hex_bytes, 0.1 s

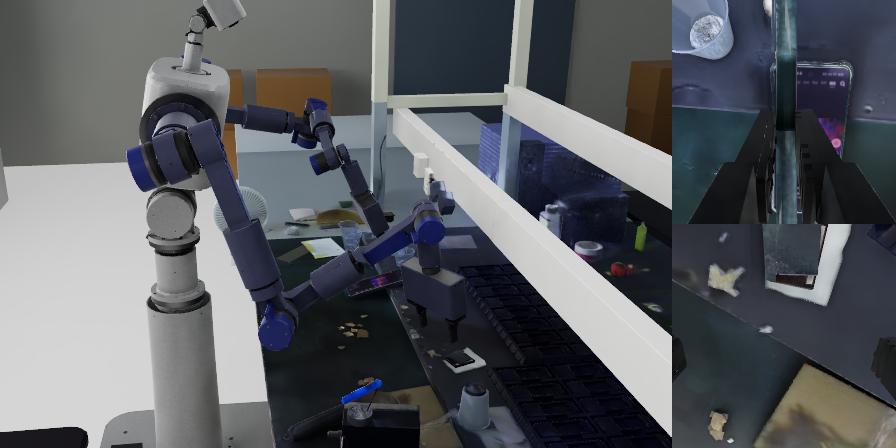R 221 770 1450, 16 98 12, 61 -1 -79, 82. L 130 759 1931, 39 92 10, 22 1 -98, 8. Camera 869, 0 34 94, 100 0 0

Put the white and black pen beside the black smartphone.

80080080080080080001686B8CA8E37F77EA82EFFF
